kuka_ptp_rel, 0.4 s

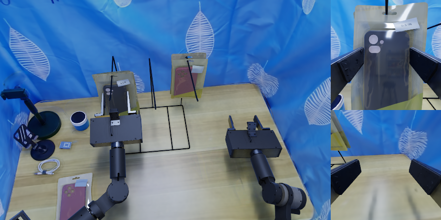R joints -97 100 97 -111 12 29 -21, 575 -287 104, 97 0 -26, 0 -100 0, 85. L joints 45 93 146 57 -107 53 -103, 600 162 216, 97 8 23, 8 -100 0, 72. Camera 78 4 867, 58 -1 -81, -1 -100 0

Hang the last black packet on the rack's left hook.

R: GRIP(86.0)
L: PTP_REL {A1 -2.88, A2 1.84, A3 -0.75, A4 -8.54, A5 5.08, A6 -2.02, A7 -7.45}
L: GRIP(60.3)
